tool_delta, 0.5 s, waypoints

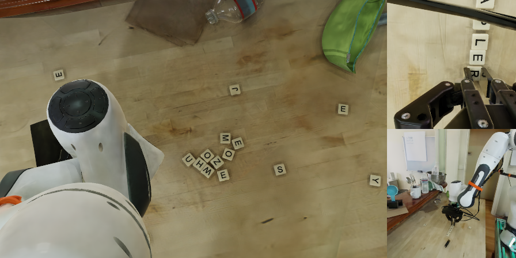R -130 880 182, 0 100 -1, -24 1 97, 17. Camera 893, 0 96 28, 100 0 0

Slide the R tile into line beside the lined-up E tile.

R497501499500500500483
